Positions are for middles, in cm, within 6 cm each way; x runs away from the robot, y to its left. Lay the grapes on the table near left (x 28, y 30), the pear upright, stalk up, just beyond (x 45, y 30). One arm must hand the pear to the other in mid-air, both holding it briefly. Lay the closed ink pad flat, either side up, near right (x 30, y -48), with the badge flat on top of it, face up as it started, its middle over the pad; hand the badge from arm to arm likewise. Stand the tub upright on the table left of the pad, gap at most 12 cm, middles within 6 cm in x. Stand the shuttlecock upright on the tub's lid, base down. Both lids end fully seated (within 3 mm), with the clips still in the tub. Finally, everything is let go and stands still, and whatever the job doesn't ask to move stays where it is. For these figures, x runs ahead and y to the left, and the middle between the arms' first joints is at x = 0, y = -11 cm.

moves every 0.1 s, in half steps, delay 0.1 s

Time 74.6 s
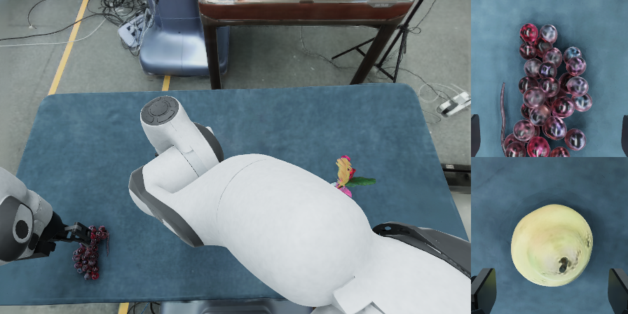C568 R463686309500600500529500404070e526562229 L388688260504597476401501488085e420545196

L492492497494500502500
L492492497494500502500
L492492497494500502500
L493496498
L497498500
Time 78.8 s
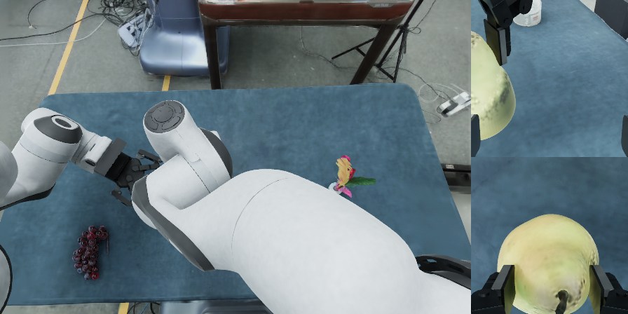C568 R468679303501600502528502404046e530557221 L447677295580549465462497408085e420561235

R516458452 L528484523498472476500
R516462454 L527484519499472477500
R515462456 L524484516500480482500
R515462456 L523484514501486486500
R513464457 L520484514504492489500
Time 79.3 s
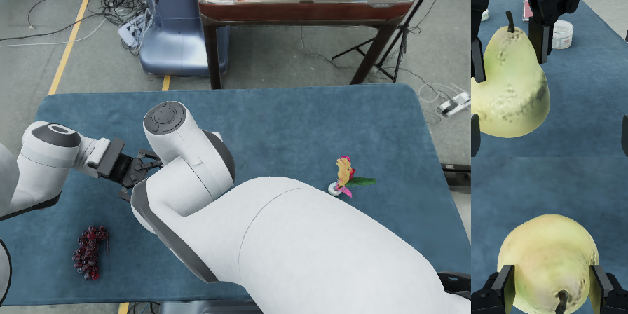C568 R469677301501600502528502404046e532555218 L451676298588541474474497404085e418562236

R513464457 L520482517503494492500
R515464456 L520484517503494492500
R513468460 L516484518505494493500
R513470463 L512486516505494493500
R511474464 L509486516505494493500
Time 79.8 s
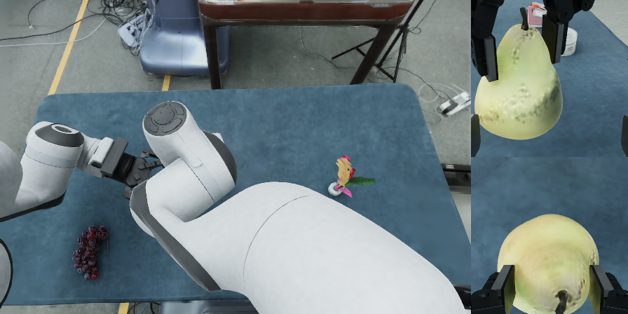C568 R470675300501600502528502404046e533554216 L453676298588539475474496403085e419562236

R510476465 L506488516505494493500
R510476465 L506488516505494493500
R508476467 L506488516505494493500
R508476472 L503490513505494496500
R508482482 L502492509503496497500
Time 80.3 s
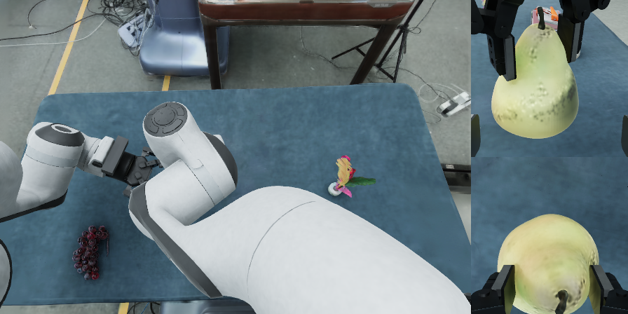C568 R470673297500600500528500404046e534553215 L454675299589538476476497403085e418562236

R508490491 L498496504
R503498497
R501504502
R497506503
R495506504
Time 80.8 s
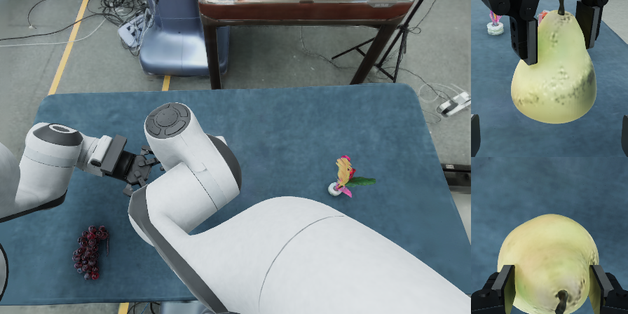C568 R472671295500600500529500404046e535551212 L454674300590537478477498403085e418562236

R494504505
R494504505
R494504505
R495504507
R495504507
R495502507
R495502507
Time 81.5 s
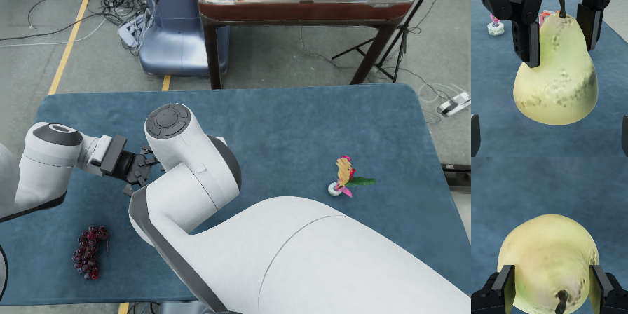C568 R472671294500600500529499404046e535551212 L454674301590537478477499403085e418562236

R495500507
R497500505
hold
hold
hold
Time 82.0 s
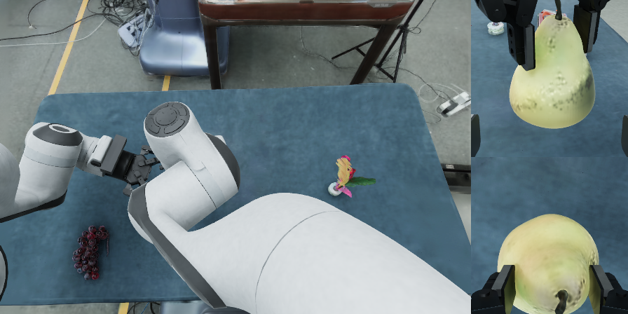C568 R471671295500600500529500404046e535551213 L454674300590537478477499403085e418562236

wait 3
L522504494
L543510489
L561516485
L568522484
L564522485
L553520488
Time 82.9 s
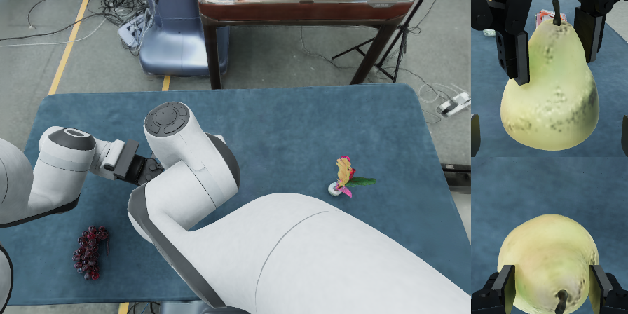C568 R471671295500600500529500404045e535551213 L462676298590538478476499403085e420561235

L533512493
L526510496
L523508499
L518506500
L521506500
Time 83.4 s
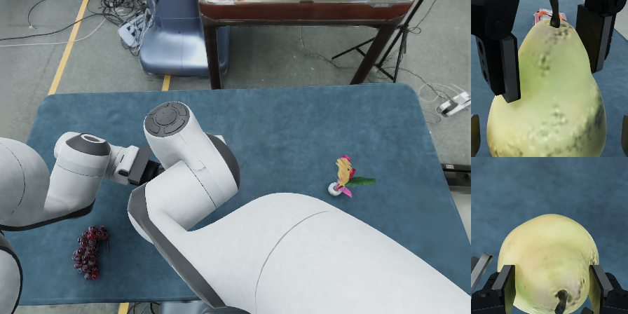C568 R471671295500600500529500404045e535551213 L469679296590538478476498403085e422561236

L521506500
L518506500
L518506500
L518506500
L515506503
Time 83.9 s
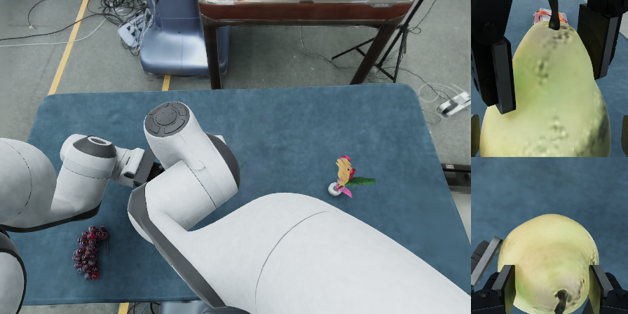C568 R471671295500600500529500404045e535551213 L472680295590538478477498403085e423561236

L515506503
L515506503
L513504502
L510504502
L508502503
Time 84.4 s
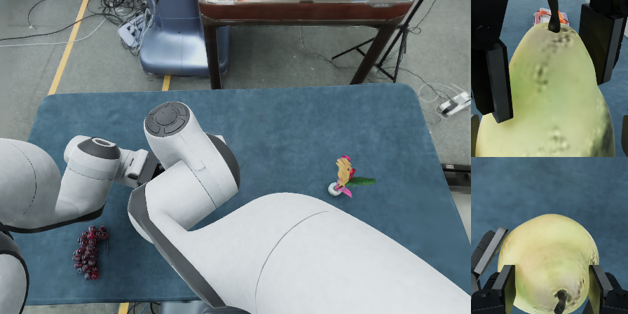C568 R471671295500600500529500404045e535551213 L473681295590538478477499403085e424561236

L505502503
L505502503500500497471
L505502503500500497471
L505502503500500497474
R497496500 L506500500500502497481
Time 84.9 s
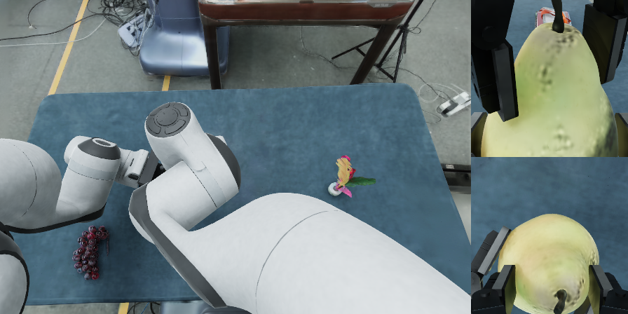C568 R472672295500600499529499404045e535551213 L474681295590538479477499403074e424561236

R497496500 L506500500500502497482
R497496500 L506500500500502497482
R497496500 L506500500
R497496500 L506500500
R497496500 L506500500
R496496501 L503500500
R496496501 L503500500
R494496500
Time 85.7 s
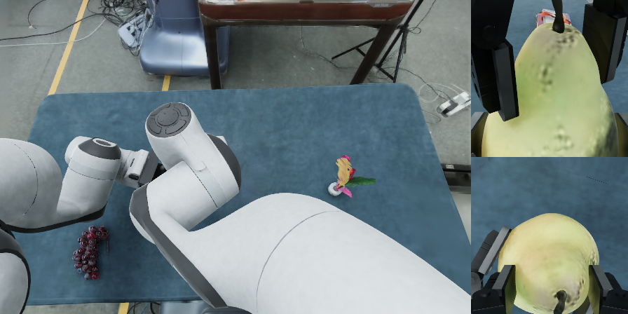C568 R472672295500600499529499404045e535551213 L474681295590538479477500403074e424562236

R494496500
R494498500
R494498500
R494498500
R494498500
R494498500
R494498500
R494498500
R494498500
R494498500
R494498500
R494498500500500500526
R494500500500500500526
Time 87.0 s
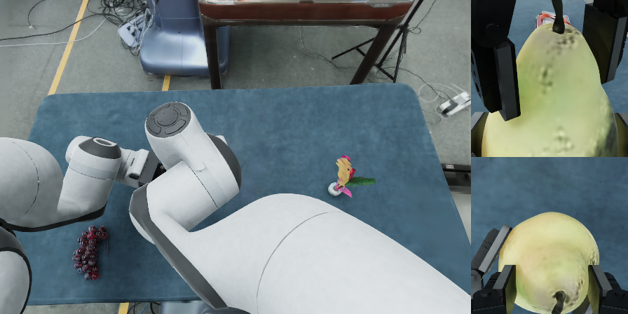C568 R472671295500600500529500404044e535551212 L474681295590537478477500403074e424562237

R494500500500500500526
R502502499500502500518
R514508498497502497509 L490498506
R521510500 L484496509
R521510500 L484496509
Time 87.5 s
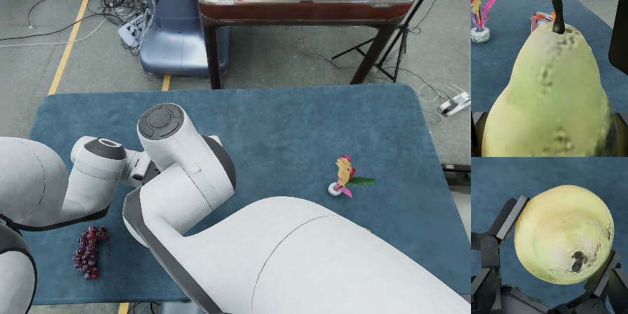C568 R469670295499600502530502405070e535551212 L476682294590537476475499403074e425562237

R520510499 L485498507
R516510497 L488498505
R509506498 L494498502
R504502499
hold
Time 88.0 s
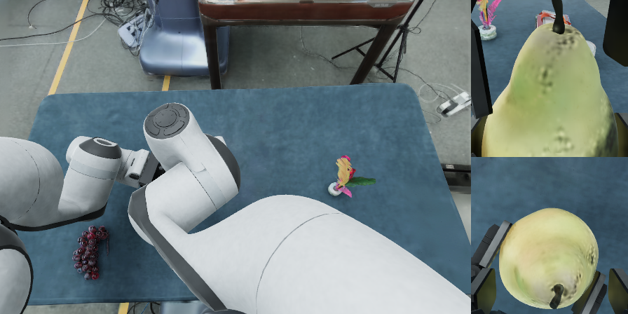C568 R471671295500600500529500404070e535551212 L474682295590537478477499403074e424562237

R498472501 L502498496
R498444501 L502498496
R517426507500502497500 L502498496
R536414511503506495500 L502498496
R561444516505514488500 L479502497
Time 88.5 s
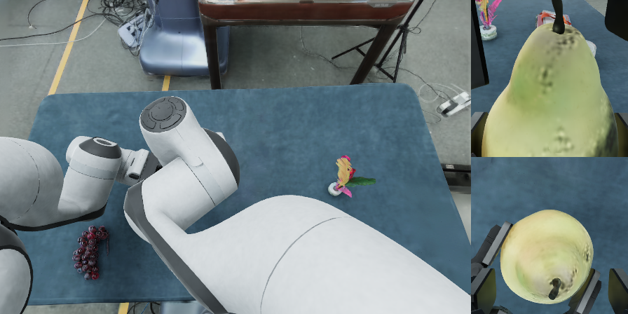C568 R472666295502600500528499404070e536551211 L474681296590537478477500403074e424562237

R578478517507520481500 L455506497
R585512516506526476500 L429510498
R586534513506528474500 L411512501
R584542512505528472500 L403512501
R581546514504528470500 L405512503
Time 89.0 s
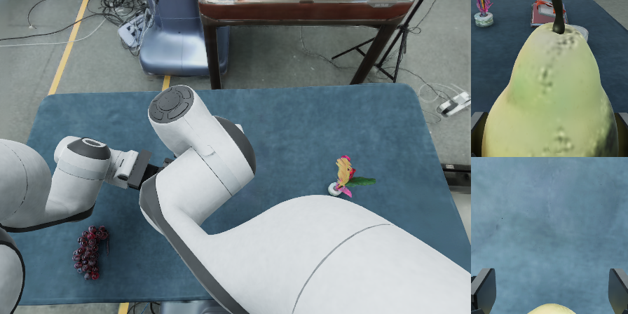C568 R488664299516599502516500401070e538549209 L465683295589540478477499403074e421562237

R578546517502528472500 L408516503498500494490
R578546520502530472500 L409520505498502494490
R578546523501530473500 L412524505498502494490
R576544524501530473500 L410524506499502493490
R575544528499530472500 L410524506499502493490
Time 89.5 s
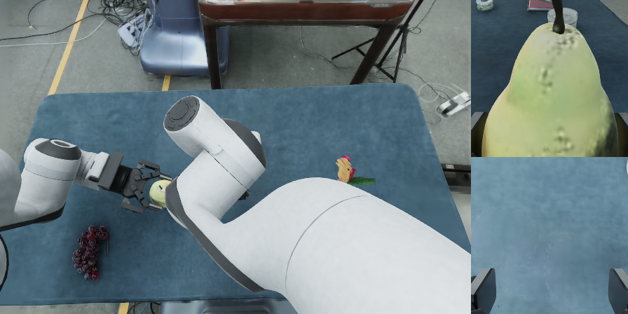C568 R505672301535594499499499400070e537552214 L447684295589540479478499403074e415564238

R573544529499530472500 L409524505499502493490
R571546531498528470500 L409524505498502494490
R571546531496528471500 L409524505498504494490
R571546531495528470500 L407524506499504493490
R571548534494530471500 L407524506499504493490
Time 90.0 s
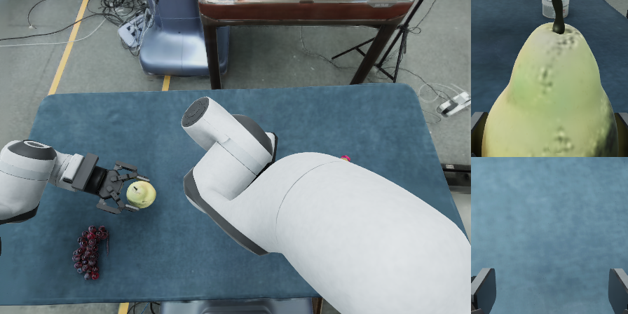C568 R521680304551585490481499402070e535557223 L430687295589540479478499402074e408568241

R571548534494530471500 L407526506499502493490
R571548534492530472500 L406526504498502494490
R571550534492528472500 L408526503498502494490
R571550534491528471500 L408526503498504494490
R571550534489528472500 L408528503499504493490
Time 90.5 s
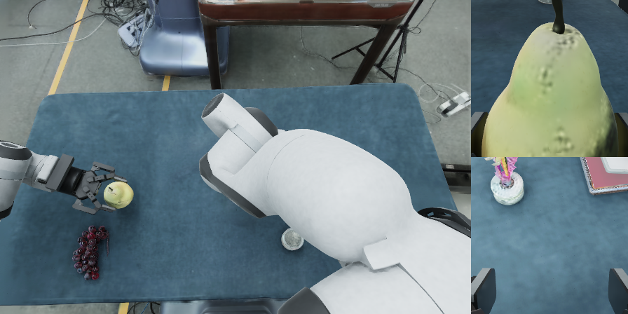C568 R537688307562574475464499407070e532565235 L413689295589540480478499402074e401574243

R571550534489528472500 L408528503500504494490
R570550535486528472500 L410534503500504494490
R567550535486528472500 L415540502499504493490
R560546533485530473500 L430546502499504493490
R550546531486530475500 L443554502498504494490
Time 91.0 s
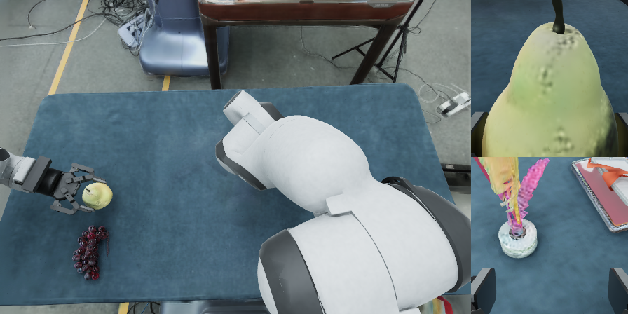C568 R554695310569559458448499414070e530579247 L397692295589540480478499402074e394581246

R538542528485530476500 L462556501498504494490
R527538525485532479500 L474556501498504494490
R517536522486528483500 L484550500499504493490
R511534522490522488500 L490546498499504493490
R507530520493514495500 L493540498500504494490
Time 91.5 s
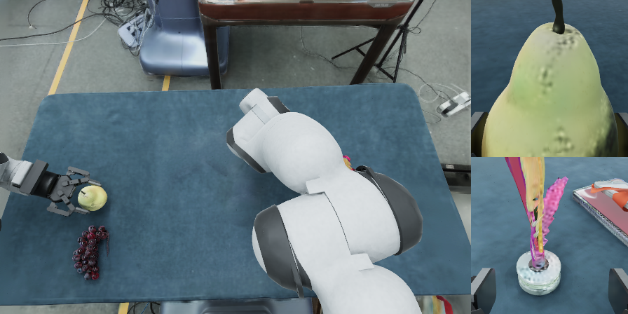C568 R564699312569543442435501424070e530597257 L390700296589540479478499402074e389589248

R504526517497510500500 L495536497500502494490
R502520514498506504500 L496532498
R500516513500506506500 L496530498
R495510510500504506500 L497524500
R491508508498504507500 L497520500
